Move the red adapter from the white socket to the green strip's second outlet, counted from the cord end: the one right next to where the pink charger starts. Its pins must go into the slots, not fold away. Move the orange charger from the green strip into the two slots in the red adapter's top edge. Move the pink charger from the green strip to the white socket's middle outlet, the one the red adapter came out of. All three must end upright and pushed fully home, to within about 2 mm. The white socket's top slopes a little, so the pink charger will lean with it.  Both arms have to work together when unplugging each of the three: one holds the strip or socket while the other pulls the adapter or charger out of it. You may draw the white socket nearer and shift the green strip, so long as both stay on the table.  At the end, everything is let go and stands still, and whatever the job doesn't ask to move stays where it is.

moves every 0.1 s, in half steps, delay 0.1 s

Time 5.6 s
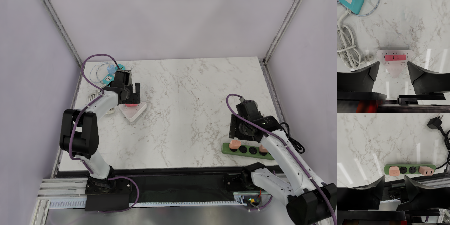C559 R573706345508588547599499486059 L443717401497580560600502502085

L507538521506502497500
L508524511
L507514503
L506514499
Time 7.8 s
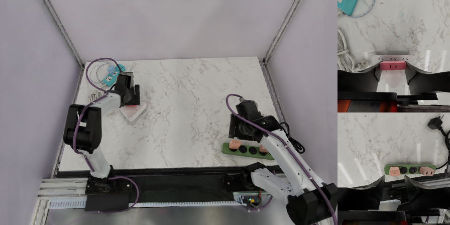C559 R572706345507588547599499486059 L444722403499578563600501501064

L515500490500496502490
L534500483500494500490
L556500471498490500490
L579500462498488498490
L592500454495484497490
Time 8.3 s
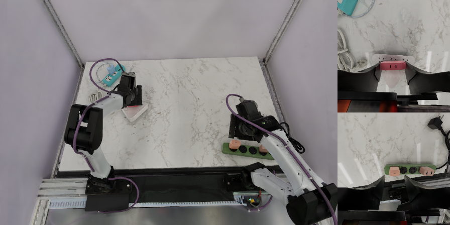C559 R572706345507588547599499486059 L450722402496577564600503503064

L594500450495480497490
L588500450495474497490
L586500453495474497490
L586500455493472497490
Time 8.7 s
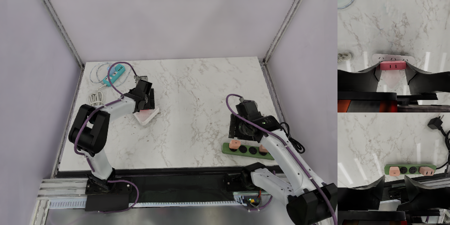C559 R572706345507588547599499486059 L466722395494577564600502506064

L587500459496472499490
L585500461496472499490
L585500459498472498490
L583498459498472498490
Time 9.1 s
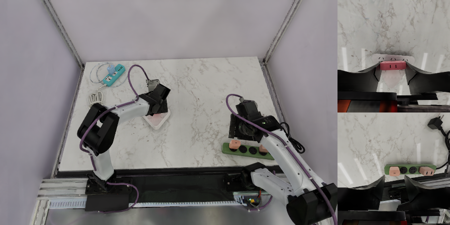C559 R572706345507588547599499486059 L481722390490577563599502513064

L583498459498472500490
L583498459496472501490
L583498459498472500490
L581498458498472502490
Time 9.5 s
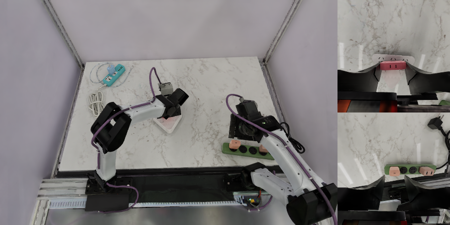C559 R572706345507588547599499486059 L496722384486577562598501521064

L576498456498472502490
L565498460498474502490
L551498464499476504490
L532498471499478504490
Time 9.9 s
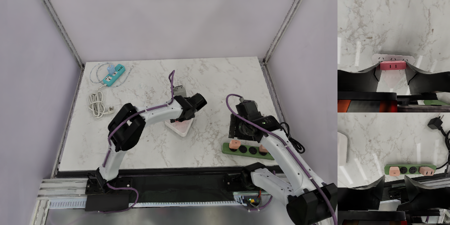C559 R572706345507588547599499486059 L510722379482578560596500528064

L523498476499482504490
L508498483499486504490
L500498486499490504490
L495498491499492504521
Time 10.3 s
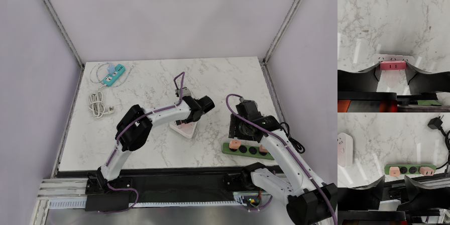C559 R572706345507588547599499486059 L513722377478578559594501533064

L495498491499494504521
L495498491499496504520
L497494492
L499492496
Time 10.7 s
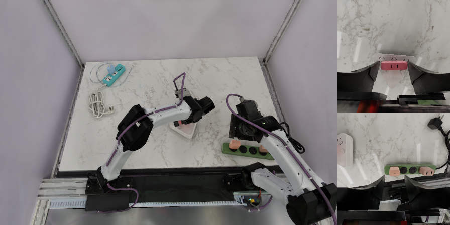C559 R572706345507588547599499486059 L512723376477578558594502535084

L500490500
L498494502
L496498503
L496500503
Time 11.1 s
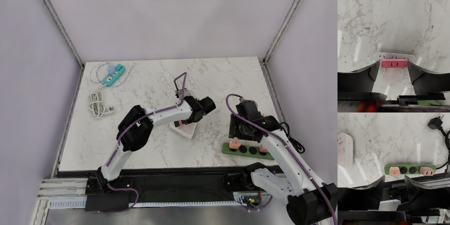C559 R572706345507588547599499486059 L513722376476578558593502536084

L501476496
L504452489
L508424483
L509406476
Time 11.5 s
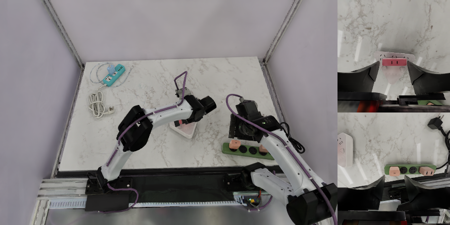C559 R572706345507588547599499486059 L514717375477578558593502535084

L521414463499510490500
L531428451493518479500
L550460442486532464500
L569474437482542448500
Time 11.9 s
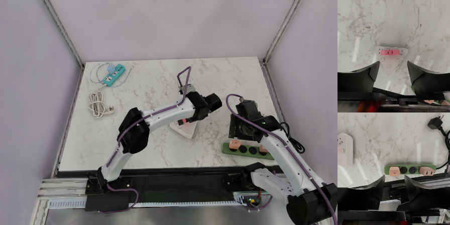C559 R572706345507588547599499486059 L518709370483580557595498531084

L590484438480550434460
L609488443481554426460
L623490443480558420460
L629486444482560418460
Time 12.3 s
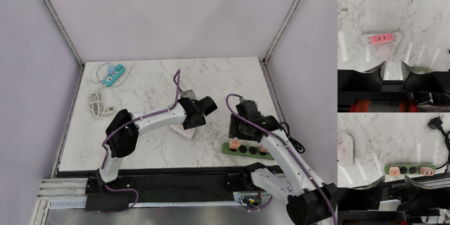C559 R572706345507588547599499486059 L527713360514587547596477515042

L631480444483560414460
L631470444485560411472
L629468444486560409500
L627466447486560409500
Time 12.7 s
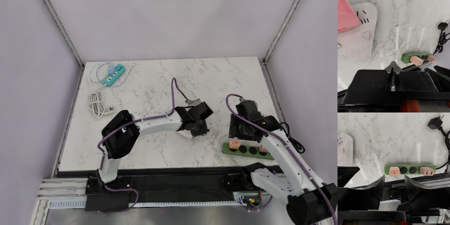C559 R572706345507588547599499486059 L541719351548583528587450499000

R501514494 L620482452489558411500
R500528490500500502500 L612508451490556417500
R500542484 L583522457492546432500
R503558477496498503500 L559512465496538446500
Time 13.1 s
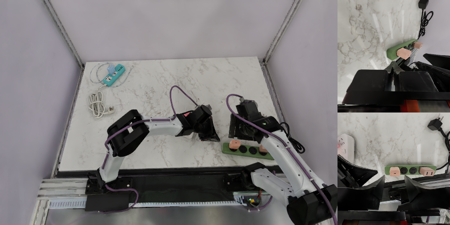C559 R572707345506587549599501486059 L555726344575565509566425490000

R501548480494498501500 L541476480499526456500
R500532488 L531450491505518463500
R501520494 L519450495506514471500
R501520494 L512462496505510477500
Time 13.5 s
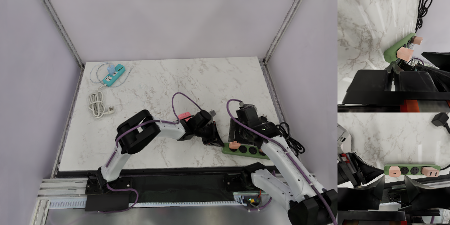C559 R572710343505587550599502487059 L560727342583556502556418487000

R503520491 L508468497503510481500
R503518491 L506472497504508483500
R503512493 L502476498502508486500
R502506498 L502482500502504490500
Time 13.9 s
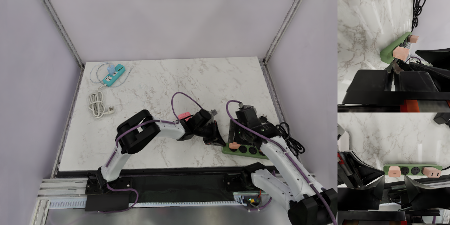C559 R572712342505588548599501487059 L560725342585552500552416485000

L502484500503504493500
L504486501503502495500
L502490500
L500492502
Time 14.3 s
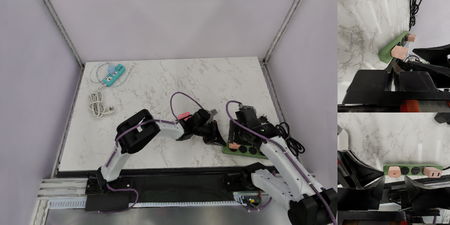C559 R572713342505588548599501487059 L561724342587550499549414484000

L500494502
L500494502
L500494502
L500494502
L500494502
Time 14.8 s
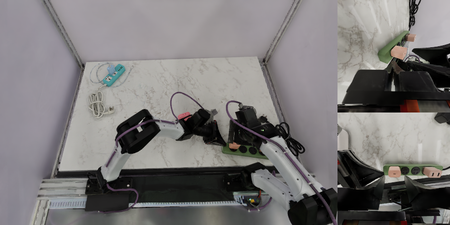C559 R572713342505588548599501487059 L561724342587550499549414484000

L500494502
L500494502
L500494502
L500496502
hold
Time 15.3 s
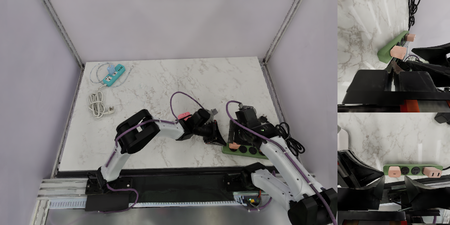C559 R572713342505588548599501487059 L561723342587549499548414483000

hold
hold
hold
hold
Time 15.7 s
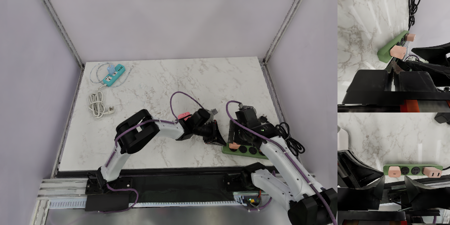C559 R572713342505588548599501487059 L560723342587550499549414483000

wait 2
L510510499
L520520497
L518532495
L514544498
R500518498 L505564495497500505500
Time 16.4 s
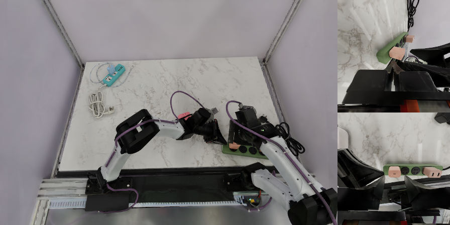C559 R572713342505588548599501487059 L561722343587548501548414483000

R500538498 L499576490495500509500
R500552500 L494580489494500511500
R499552506 L492578489494500511500
R496536513506502501500 L496556488495500507500
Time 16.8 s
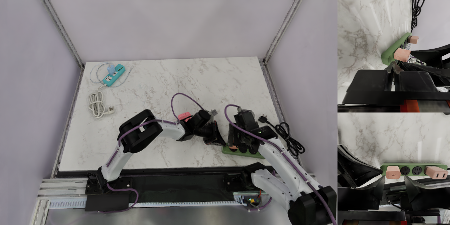C559 R573721340506589545599500487059 L561728343586551501550415484000

R494526517509502503500 L500536490496502503500
R494510517509502503500 L499532490
R496502517509502503500 L499534490
R496496513506502501500 L499534490
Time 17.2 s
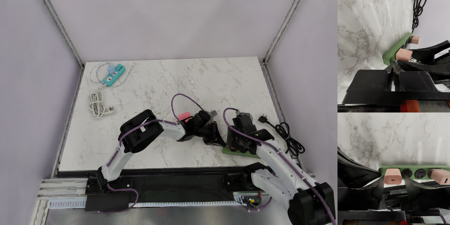C559 R573725341506589546599500487059 L561728343586551501550415484000

R498494510 L499534490
R499496506 L498534488
R499496506 L499534490
R499496506 L499532490
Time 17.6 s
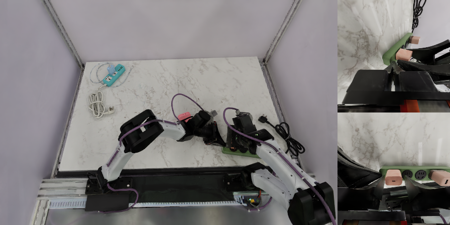C559 R572724341505588546599501487059 L562728343586550501550415484000

R499496506 L496532488497502505500
R501496504 L494532489497500507500
R501496504 L490532489495500509500
R502498502 L490532489496500511500
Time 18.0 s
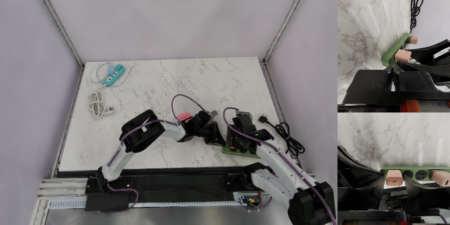C559 R572724342505588547599501487059 L563728343588547500547413483000

R502496502 L488532490496500513500
R502496502 L488530490496500513500
L488530490496500511500
L488530490496500511500
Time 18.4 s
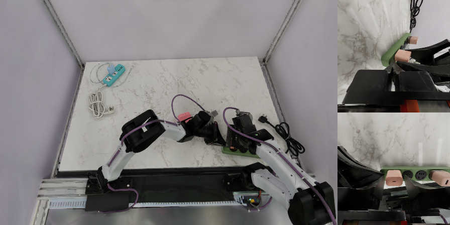C559 R572724342506588547599501486059 L563728343588547500547413483000

L488528490496500511500
L488528490496500511500
L488528490496500511500
L488528490496500511500
L488528490496500511500
L488526490496500511500
L490526489496500511500
L490526489498500510500
L491526491498500510500
L491526491496500511500
L491526491498500510500
L491526491497500509500
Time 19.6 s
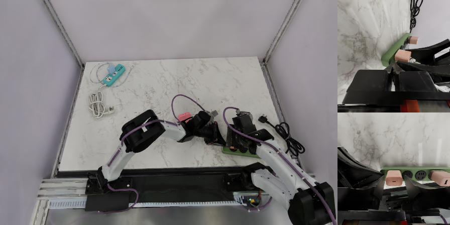C559 R572724342506588548599501486059 L563728343588547500547413483000

L491526491498500510500
L491526491498500510500
R500502500500500500460 L488526490496500511500
R500502500500500500460 L491526491498500510500
R500502500500500500460 L491526491498500510500
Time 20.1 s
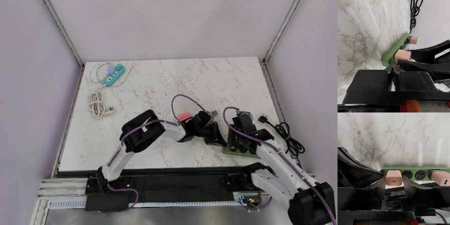C559 R572724342506588548599501486042 L563728343588547500547413483000

R502502500500500500460 L489526492498500510500
R502502500500498500460 L489526492498500510500
R502502500500498500460 L489526492498500510500
L485544496496500513500
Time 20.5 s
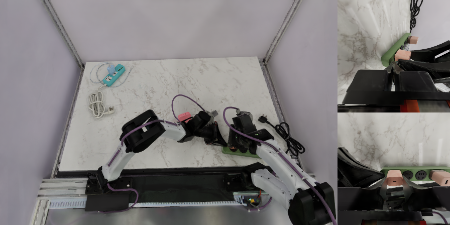C559 R572724342506588548599501486042 L563728343588547500547413483000

L480564501494498517500
R499492506 L478572503494498517500
R496484513502498502490 L475578506493498519500
R496474515 L473578506495496523500
R494464515 L469578507496494525500
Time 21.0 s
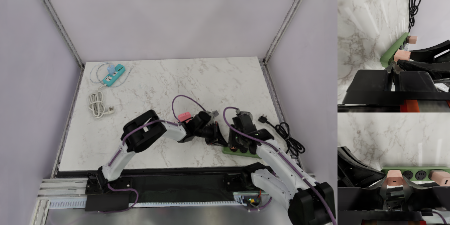C559 R573724342506588547599500487042 L564728343590544498543412483000

R492456515507500503490 L467578507496494527500
R490448516507500503490 L465578507496494527500
R492446515507500505490 L463578510496492527500
R492444515509500505490 L463578512496492527500
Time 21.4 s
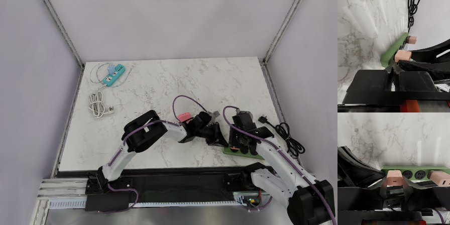C559 R573720342507589545599499486042 L565728342590544498543411482000

R495462509505500503490 L463578512496492527500
R500482490 L463578512496492527500
R500492488494500499490 L463578512496492527500
R499494492 L463578512496492527500
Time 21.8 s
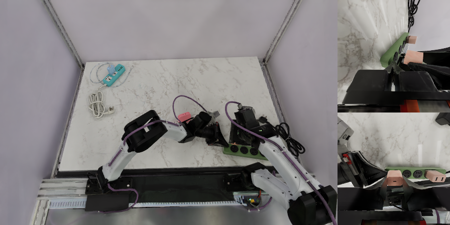C559 R572715343506587548599501486042 L565728342590544498543411482000

R497494496 L473542508499494518500
R498494500 L482506503502494512500
R498494500 L482508503502494512500
R498496502 L482508505500494512500
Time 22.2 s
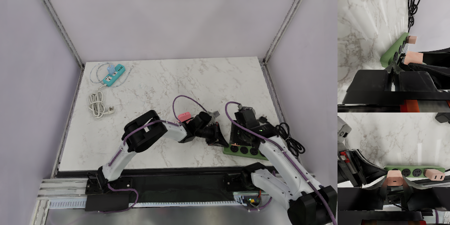C559 R572715343506588548599501486042 L565728342590544498543412482000

L482510505500494512500
L482510503500496510500
L482510505500496510500
L482510505500496510500
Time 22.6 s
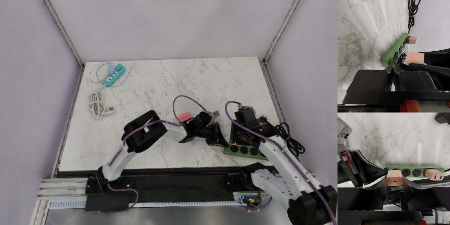C559 R572715343506588547599500486042 L565728342590545498544412482000

L482510505500496510500
L482510505500496510500
L482510503500496510500
L482510505500496510500
L482510505500496510500
L482510505500496510500
L482510503500496510500
R497472505 L497494505504498499500
R496446511 L511480506506500489500
R490408538498494502490 L509480507507500491500
R484390557496490501490 L509484505505500491500
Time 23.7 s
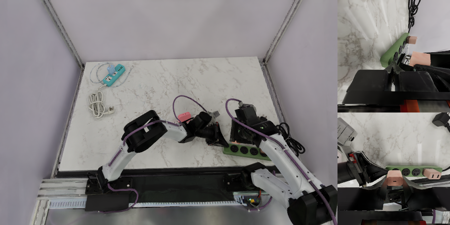C559 R571707346505587549599502486042 L565728342590544498543412482000

R476384572492484499490 L507484505505500493500
R473388577490480498490 L505484505505500493500
R454410582488472498490 L505484507503500493500
R436432586486466498490 L505484507503500493500
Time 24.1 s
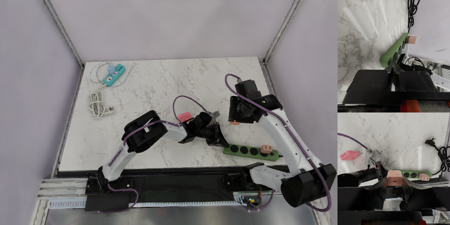C559 R566688361503587549600502491042 L565728342590544498543411482000

R410466588484462498490 L505484505503500493500
R392490589483458496490 L505484505503500493500
R380508587484456498490 L505484505503500493500
R379510585486456498490 L505484505503500495500
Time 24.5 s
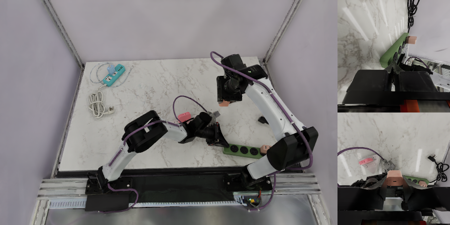C559 R551683379496590543600501507042 L565728342590544498543411482000

R378514561488460500490 L503484506
R374520535490462500490 L503486506
R379532488490468500490 L509462509506500489500
R385538461490472500490 L516438514511498482500
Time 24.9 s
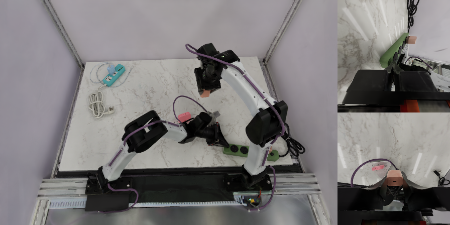C559 R531686389489592538597502524042 L565728342590543498542411482000

R397544447492478499490 L516424514511498480500
R403548448494484501490 L518408513511498478500
R432556462496492501490 L516404512511500480500
R460568474 L516398510509500480500
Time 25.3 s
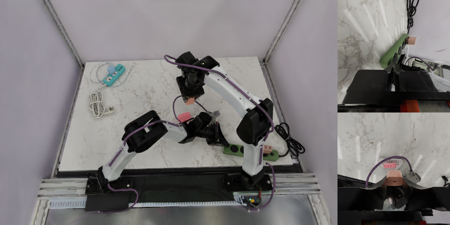C559 R515691381484593534593503536042 L565728343590543500542411481000

R486558488 L531404505510500488500
R498536498 L544412499510498497500
R497514507 L560420495509498503500
R499508506 L567428490509498507500
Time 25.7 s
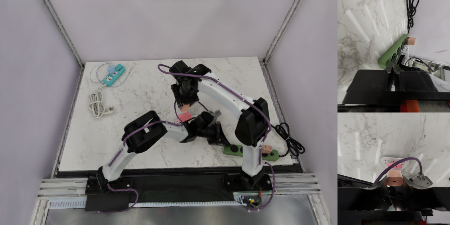C559 R513697379485594532593503536042 L569725342589546500545413479000

R505510503 L563446491506498513500
R506510501 L556472494503496520500
R506510499 L550496495500494526500
R504506497 L543508491500494528500
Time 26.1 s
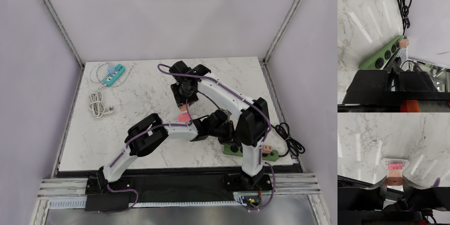C559 R513698379485593532594503535042 L579721339586552502551417476000

R502498500 L539504490500494528500
R502494502 L539494490500494524500
R502494500 L526482498500494514500
R500494498 L513476504501494506500
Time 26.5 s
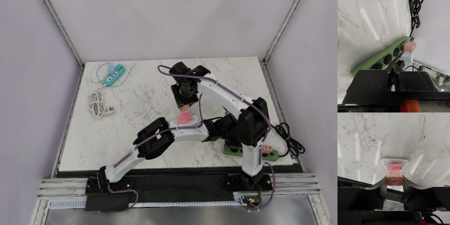C559 R513699379486593533594502535042 L585725336577563503562425477000

R500494498 L501474508
R502494498 L506466511
R502494500 L510460511501498494500
R502494498 L512458510501498492500
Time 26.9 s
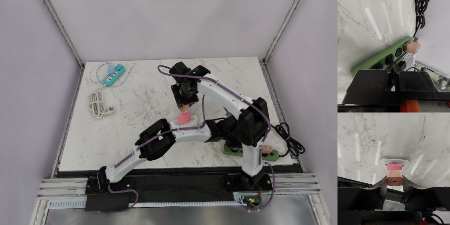C559 R513699379486593533594502535042 L583727336574567503566428478000

R500496498 L512458510501498492500
L511462508501498492500
L509470505499498494500
L504476501
